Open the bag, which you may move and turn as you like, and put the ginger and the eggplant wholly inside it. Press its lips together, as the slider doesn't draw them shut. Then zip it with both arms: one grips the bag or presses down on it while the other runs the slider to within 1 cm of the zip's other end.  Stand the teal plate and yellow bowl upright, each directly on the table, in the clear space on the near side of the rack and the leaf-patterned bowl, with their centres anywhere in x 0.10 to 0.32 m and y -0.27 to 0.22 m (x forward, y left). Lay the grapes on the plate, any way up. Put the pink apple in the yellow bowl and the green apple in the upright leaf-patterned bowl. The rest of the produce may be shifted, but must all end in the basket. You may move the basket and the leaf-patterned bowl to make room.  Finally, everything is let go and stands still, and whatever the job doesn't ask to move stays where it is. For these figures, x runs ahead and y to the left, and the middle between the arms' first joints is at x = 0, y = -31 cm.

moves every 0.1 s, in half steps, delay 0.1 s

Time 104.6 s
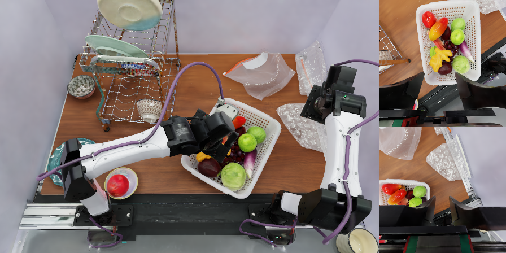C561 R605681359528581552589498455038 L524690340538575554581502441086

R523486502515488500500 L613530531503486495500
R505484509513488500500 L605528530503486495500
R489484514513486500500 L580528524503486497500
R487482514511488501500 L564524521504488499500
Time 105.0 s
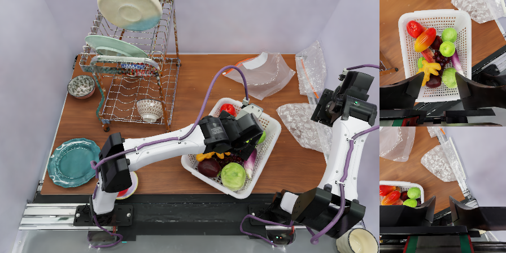C561 R610682357528580553589498455038 L541696344537575555583500444086

R489484512511490501500 L547528519502490501500
R489482512511492501500 L539532520503490503500
R491484511511492501500 L531558528503492503500
R494486508506496500500 L523580537503492503500
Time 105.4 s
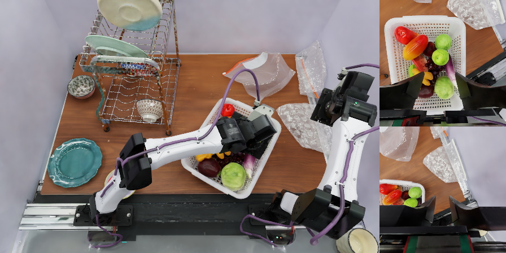C561 R609681358526579555591499458038 L551702347537575556584499446086

R497492505 L513564532503494503500
L505542524503494503500
L497518518502494501500
L495504512504496501500
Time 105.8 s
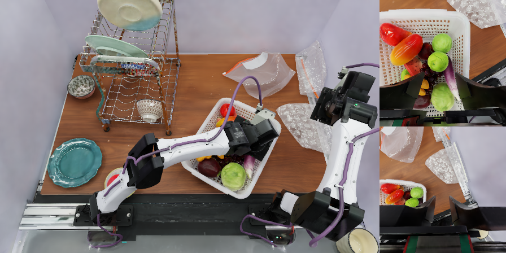C561 R608680359525578558591500460038 L554711349535575556585500447086

L495502510
L492504509
L490504507503496503500
L490504507
